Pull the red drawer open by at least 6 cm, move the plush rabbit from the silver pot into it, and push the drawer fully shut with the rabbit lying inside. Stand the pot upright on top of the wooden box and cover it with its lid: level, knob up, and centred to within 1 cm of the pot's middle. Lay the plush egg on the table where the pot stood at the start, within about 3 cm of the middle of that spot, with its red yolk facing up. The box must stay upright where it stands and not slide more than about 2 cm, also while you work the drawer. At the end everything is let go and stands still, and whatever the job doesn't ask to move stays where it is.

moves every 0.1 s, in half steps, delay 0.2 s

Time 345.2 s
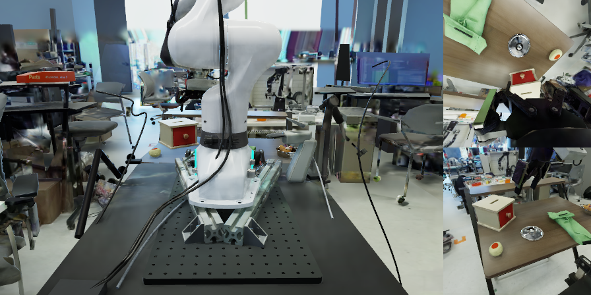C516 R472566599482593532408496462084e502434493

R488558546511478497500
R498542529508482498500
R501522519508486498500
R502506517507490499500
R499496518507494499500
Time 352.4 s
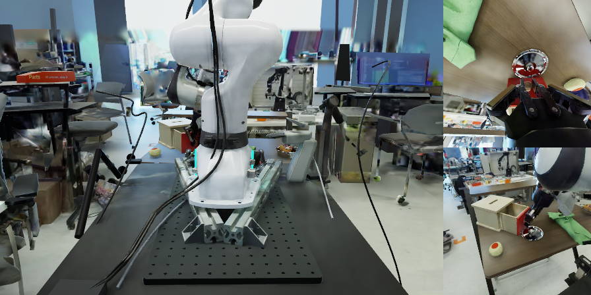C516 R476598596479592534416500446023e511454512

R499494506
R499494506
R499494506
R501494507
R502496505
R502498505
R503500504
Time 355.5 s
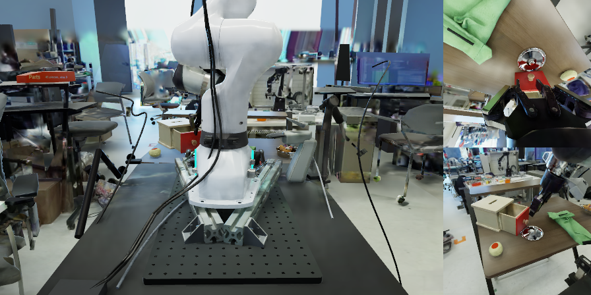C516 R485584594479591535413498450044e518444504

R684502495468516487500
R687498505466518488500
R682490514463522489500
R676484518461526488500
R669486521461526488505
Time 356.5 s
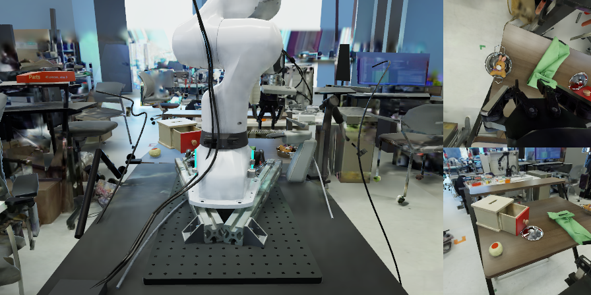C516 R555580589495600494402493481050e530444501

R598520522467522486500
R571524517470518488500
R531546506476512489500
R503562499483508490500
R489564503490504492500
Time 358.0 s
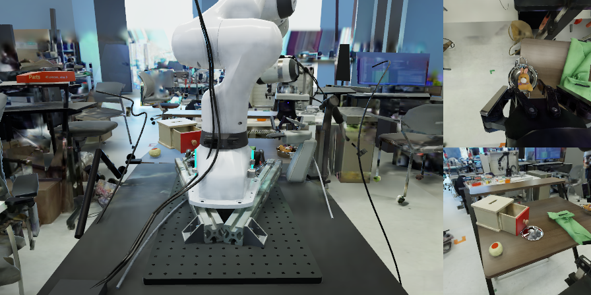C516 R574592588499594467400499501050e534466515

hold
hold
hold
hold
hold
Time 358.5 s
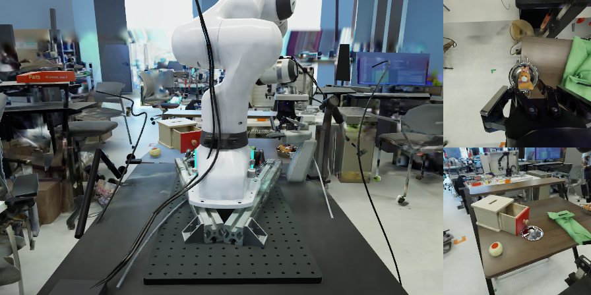C516 R574592589501594467400501500050e534467515

hold
R499512493
R501524489
R503538483
R504544481502498501500
R504546481
R503534483
R502526485
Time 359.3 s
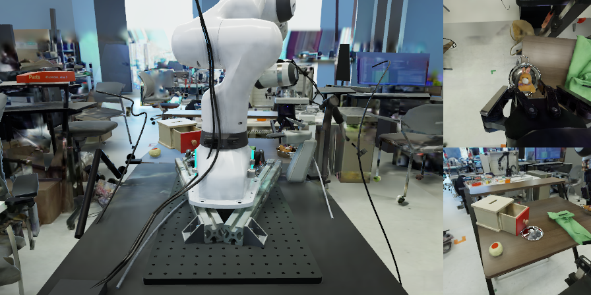C516 R574597587501594467400501500050e534469516

R501520487
R500518488
R500518488
R501520487
R501522487
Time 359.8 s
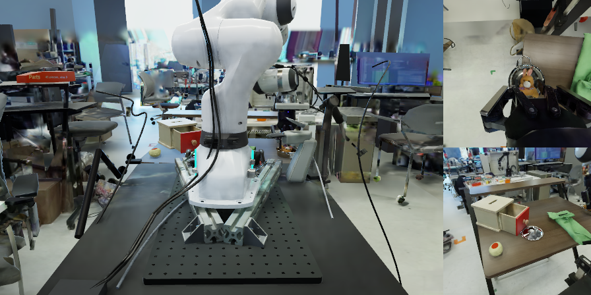C516 R575601586501594467400501500050e534471516

R501518487
R500512488
R500506491
R499502493
R499502493
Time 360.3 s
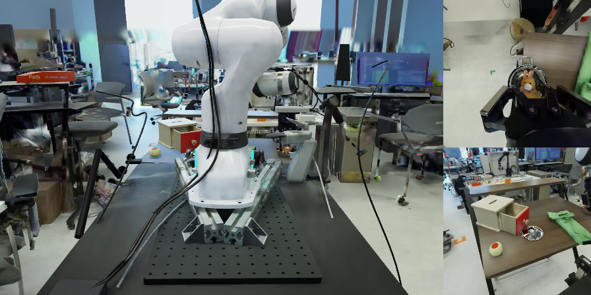C516 R575604585501594467400501500050e535472517

R499502493502496501460
R499500493501496503460
R497498494501498503460
R497496496501498503461
R497494498501498503470
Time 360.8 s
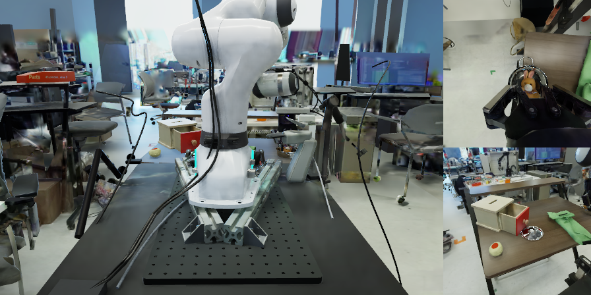C516 R575605584501594467400501500034e535472517

R495494497501498503470
R494494499501500503470
R496496500
R497496501
hold
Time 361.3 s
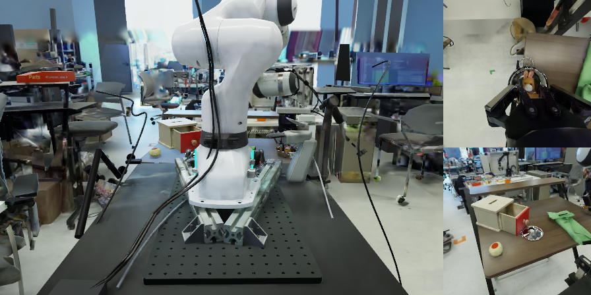C516 R575605584501595467400500499030e535472516

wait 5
R499476497
R498450495
R498412492
R495382488
R481376489
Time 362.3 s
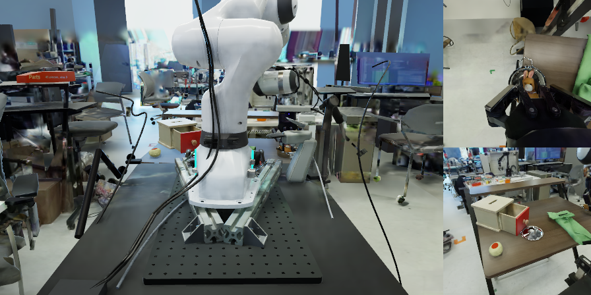C516 R575603584500595468400500499030e535470516

R465382492
R427420500500496500490
R395456508502492501490
R364486514504490500490
R351502520509490500490
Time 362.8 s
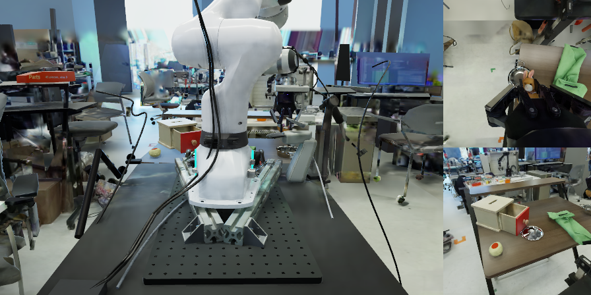C516 R570582586500595470400499498029e532457510

R340500528513488501473
R334490531515486502474
R330478534520486502474
R329472536521484503474
R333472533523484504490
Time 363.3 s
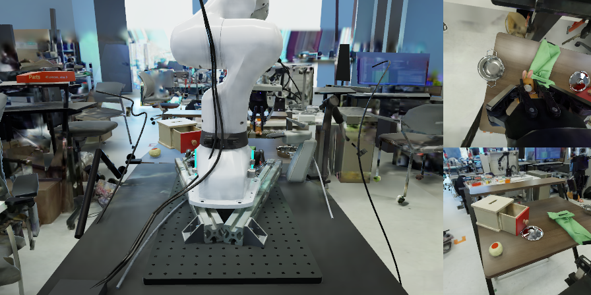C516 R543581591500597475401497486026e523451509

R338472531523484504490
R343476532522484505490
R345478533520484504490
R345478535520484504490
R346480538522484505490
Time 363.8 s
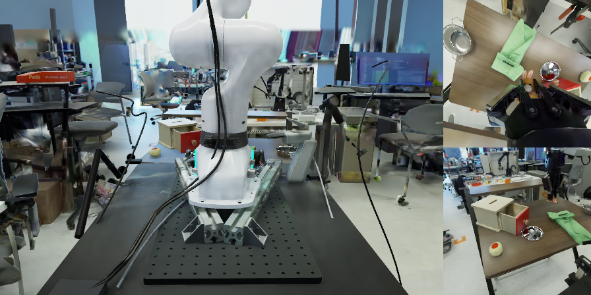C516 R506576599498600491405496469026e512445506

R353482537523484504490
R363482536523484504490
R388486532520486502490
R411490528518488501490
R440494526516490500490
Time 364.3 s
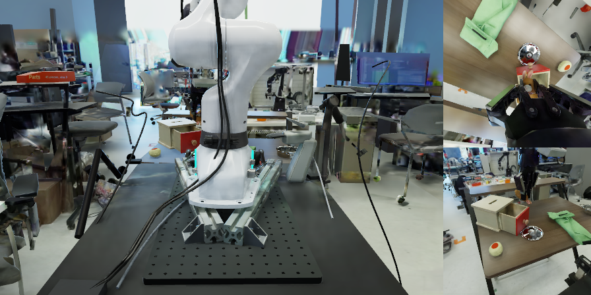C516 R478573605494600503410496456026e505445505

R458500522513492501490
R490506515512494500490
R510510510509494500490
R517510507505496498490
R516506504
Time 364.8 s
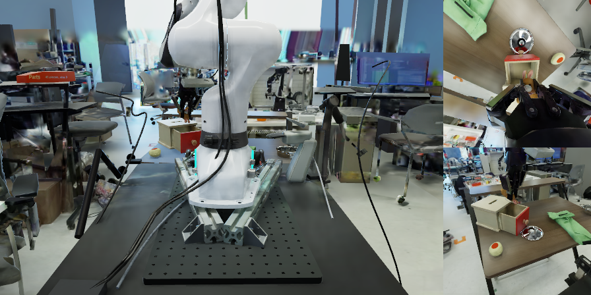C516 R465570608491599513414498448026e501444505

R510502506
R506500506
R503500506
R503500506
R504500505
R503502504
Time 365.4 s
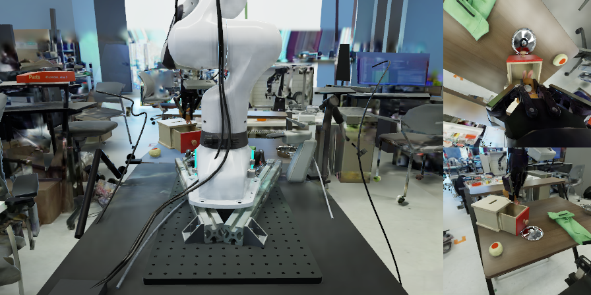C516 R466571609491599514415499447026e502444505

R503502504
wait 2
R501514503
R501526503
R499542502
R499556502
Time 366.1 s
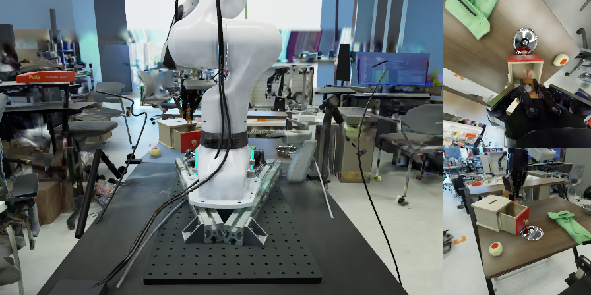C516 R467571609491599514415500447026e502445505

R500564504
R500566504
R499564506
R498562508
R494560510
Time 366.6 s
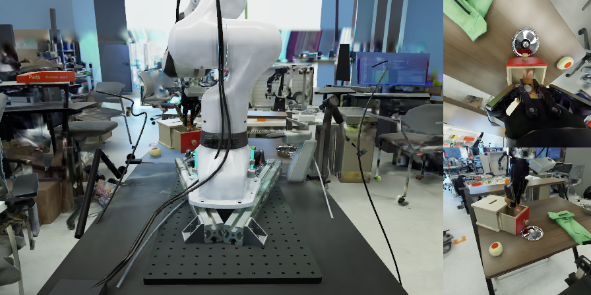C516 R467579608491599514416500446026e502448508

R495560513
R494558515
R494558515503500499490
R493550517
R494544515
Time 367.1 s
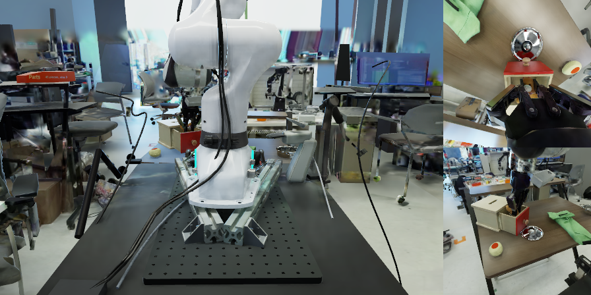C516 R467589607490599514416499446026e502453511

R496530516
R496520516
R496514516
R496510516
R495510513
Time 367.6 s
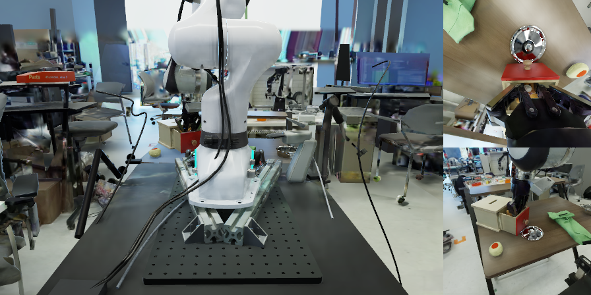C516 R467594607490598515416500446025e501456513

R495508509
R498506503
hold
hold
hold
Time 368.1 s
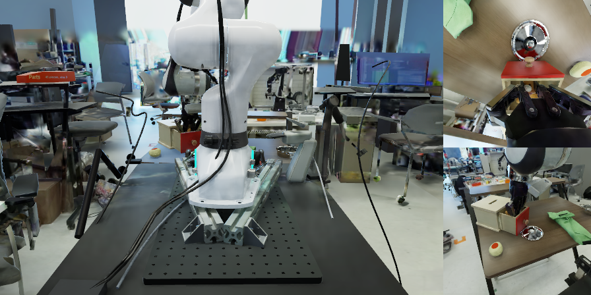C516 R466595609491598516416501446025e500458514

R502498497
R500498496
R500498496
R500498496
R500498496
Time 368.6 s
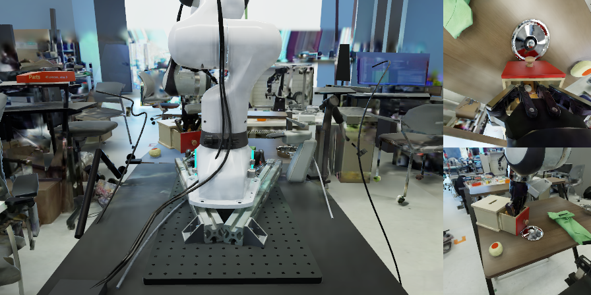C516 R467595609491598516416501446025e500458514

R500498496
R499496497
R499496497
R499496497
R501496498
R501496498
R501496498
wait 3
R499500497498500499514
R499500497498500499513
R498500499500500500513
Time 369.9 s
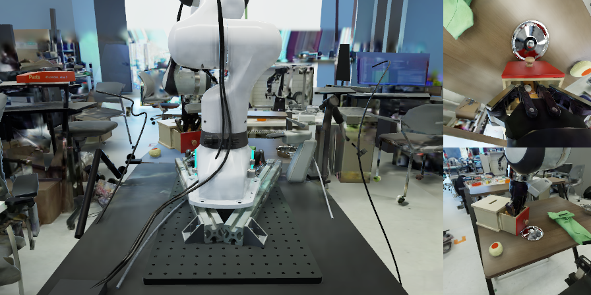C516 R467595609491598515416501446025e500458514

R497500501500500500506
hold
hold
hold
hold
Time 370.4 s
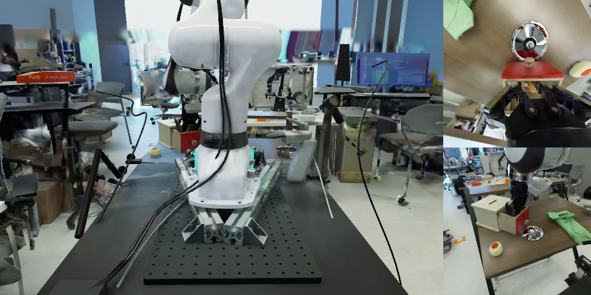C516 R467595609491599515416500446037e500458514

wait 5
R502488501
R502476501
R503454499500500500507
R504436497500500500507
R504428493499500502509
R505426487
R505438482499500502505
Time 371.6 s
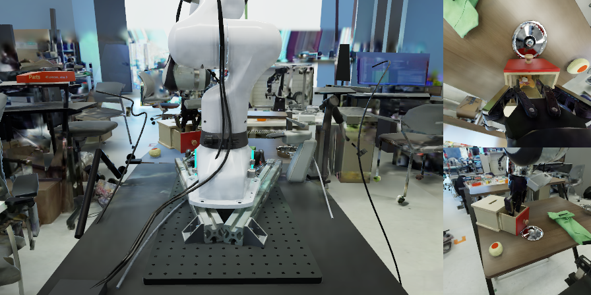C516 R467591610492598515416501446044e500456513

R505452478
R505472478
R504488480
R504498481
R503502486
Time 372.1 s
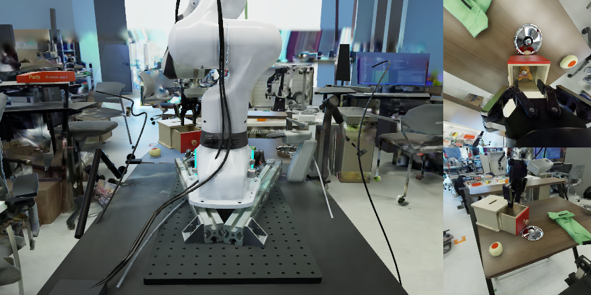C516 R467579610492598516416502446050e501449509

R501500489
R500496496
R500496500
R499496502
hold
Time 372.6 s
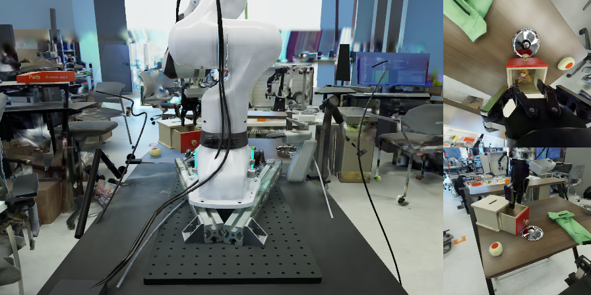C516 R467579608491599514415500447050e502448508

hold
R500502504
R500502504
hold
hold
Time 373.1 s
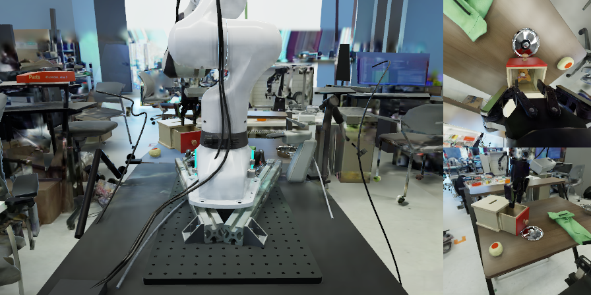C516 R467579608491599515416500446050e502448507

hold
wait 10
R510502487
R518502471503500502500
R535500446507500504500
R548496422508498507500
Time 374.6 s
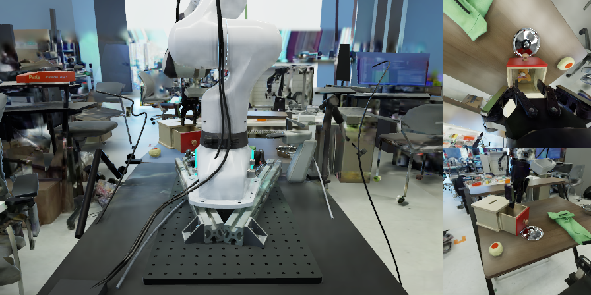C516 R468579608491598515416500446050e502447507

R550508411511498509500
R549520408517498511500
R533544429520498513500
R517566448522498514500
R497570480520498513500
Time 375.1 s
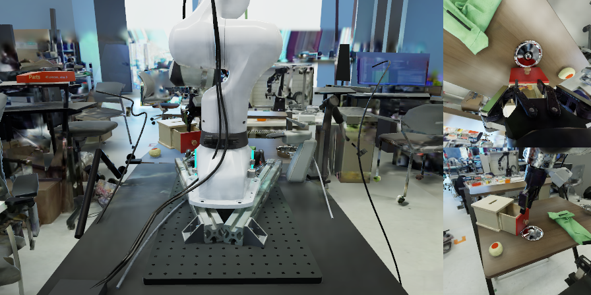C516 R475584600486597522416500446050e507444505

R480572507520498513500
R465550533513498510500
R456528551508498507500
R451508567504498505500
R451496576
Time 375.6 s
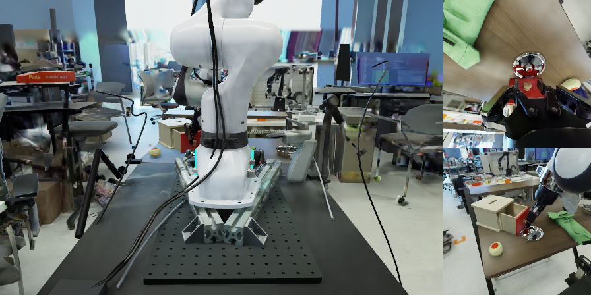C516 R477596594479592534416500446050e513452511

R450496573
R450500569
R452502570
R453506568
R458508564
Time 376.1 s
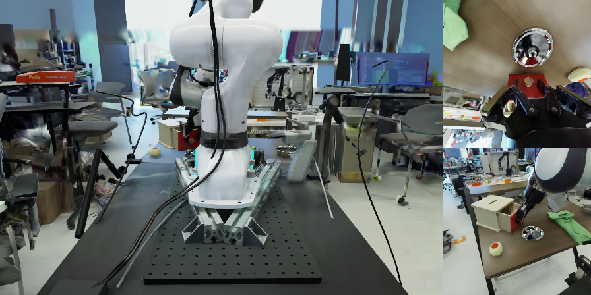C516 R470596605477590537416501445050e511457514

R461508558
R466510550
R471508544
R474508538
R476508535
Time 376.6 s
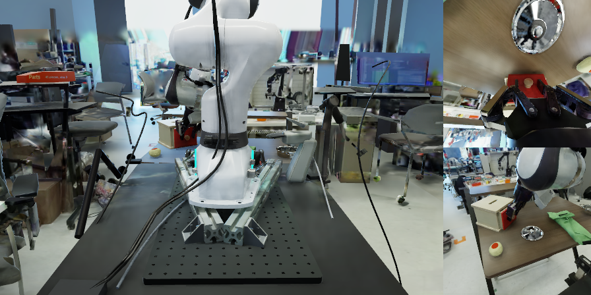C516 R464596614476590537417501444050e507461517

R481506526
R485506519
R489504512
R490504510496504500500
R491502509496504500500
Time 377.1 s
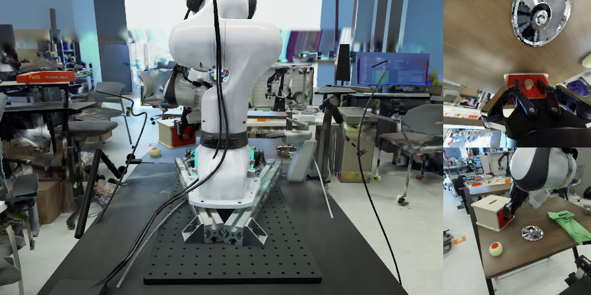C516 R462596618476590537417501444050e505464518

R491502509496504500500
R492502507
R493502505
R496502503
hold
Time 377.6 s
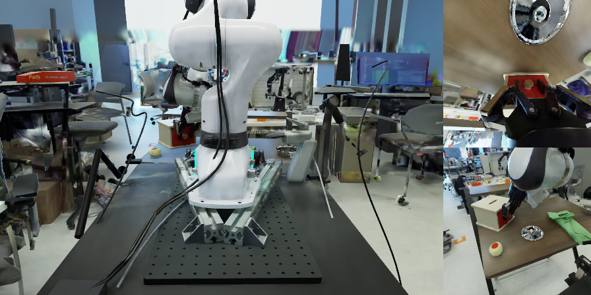C516 R461597618477590536416500445050e504464518

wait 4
R515478481
R529458461
R566430431
R598406401
R640418397497504498500
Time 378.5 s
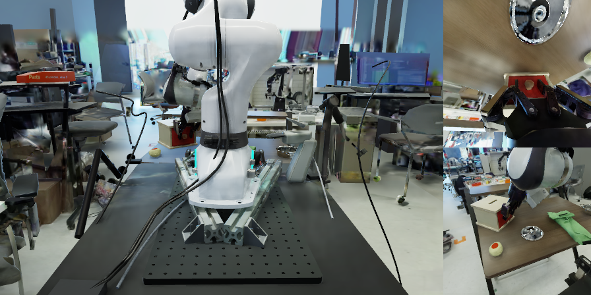C516 R462596618477591536416500446050e506463517

R668438399493506496500
R687464407488512493500
R690484413484514491500
R684488417482518492493
R675484419479520493493
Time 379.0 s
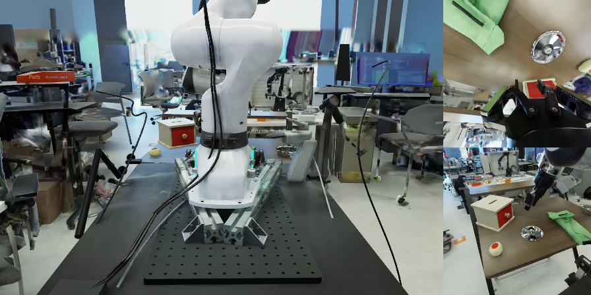C516 R490587608481592534411498455050e520451509

R671478419479520493492
R669476422479522493500
R666474423479524493495
R664476424478526495500
R654476428478528495495
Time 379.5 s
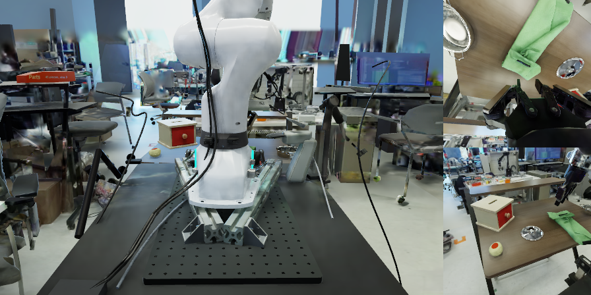C516 R526587599490596525404497472040e531446502

R648478436479528497500
R629482446479528497495
R612486455480528498500
R578494466483524497500
R552502476485522498500
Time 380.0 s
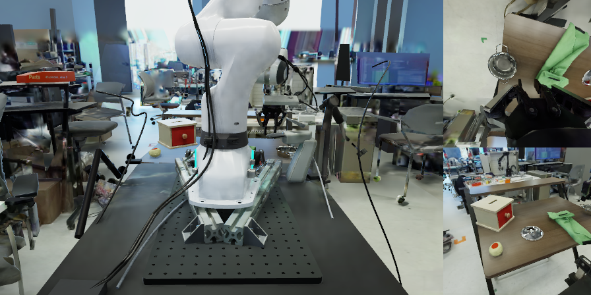C516 R558585588498599513401499490033e535443498

R513530489489516499500
R485558498491510500500
R472570501493504501500
R474570502
R487548502
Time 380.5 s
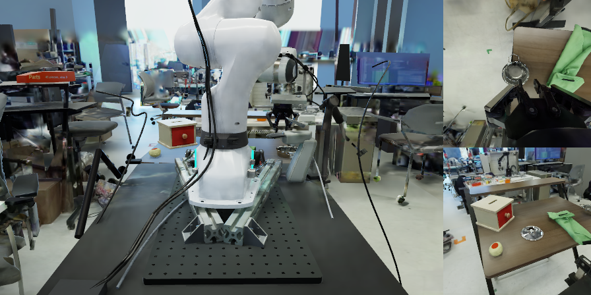C516 R566587585500600506400500503032e536445499

R499526502
R503510502
R504502500
hold
hold
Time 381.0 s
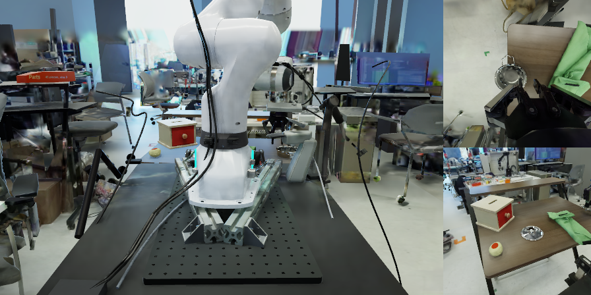C516 R564594585499600503400499503032e536449503

R499502497
R498502495
R498502495
R497502494
R497500494
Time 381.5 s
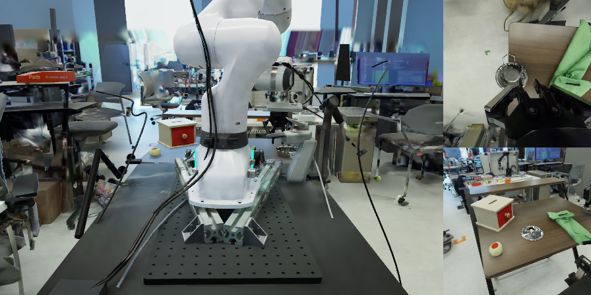C516 R564594586500600504400500503032e536449503

R498500495
R499498497
R499496497
R501496498
R501496498
